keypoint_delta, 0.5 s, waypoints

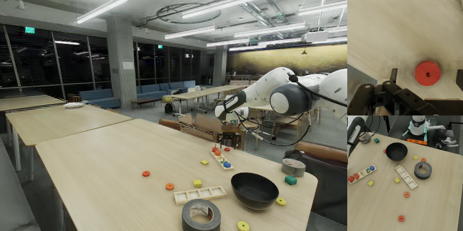R 342 494 989, -1 100 -1, -98 -1 20, 79. Camera 508, 0 26 96, 100 1 0

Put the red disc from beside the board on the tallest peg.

R498500501497500503506501503
